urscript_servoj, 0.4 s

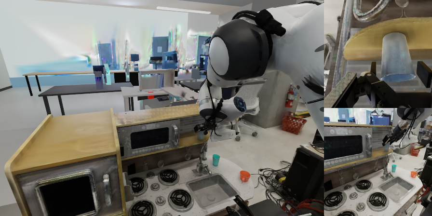R joints 15 36 -27 -107 114 162 -111, 719 -149 298, 71 3 -71, -5 100 0, 64. Camera 6 306 720, 90 -27 -33, -29 -96 0
servoj([0.2618, 0.6271, -0.4665, -1.8677, 1.9929, 2.8192, -1.9432])
rq_move(70)

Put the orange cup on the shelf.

servoj([0.2643, 0.5381, -0.4760, -1.9616, 1.9717, 2.8169, -1.9672])
rq_move(63)
